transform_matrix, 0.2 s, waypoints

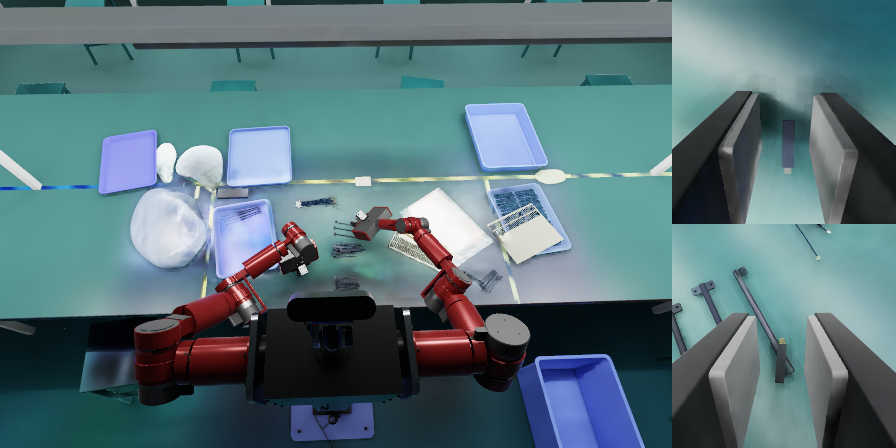R 596 -121 49, 47 52 -71, 75 -67 1, 20. L 397 108 17, -16 -7 -98, -42 91 0, 22. Camera -139 6 1376, 48 -3 -88, -4 -100 1
right matrix: 0.470 0.746 0.473 0.596 0.532 -0.666 0.523 -0.121 0.705 0.006 -0.710 0.049; gripper: 0.020
left matrix: -0.893 -0.423 -0.156 0.397 -0.416 0.906 -0.074 0.108 0.173 -0.001 -0.985 0.017; gripper: 0.022

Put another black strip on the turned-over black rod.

right matrix: 0.477 0.739 0.476 0.596 0.526 -0.674 0.519 -0.121 0.704 0.003 -0.710 0.049; gripper: 0.021
left matrix: -0.889 -0.431 -0.156 0.395 -0.425 0.902 -0.074 0.109 0.173 0.000 -0.985 0.015; gripper: 0.017
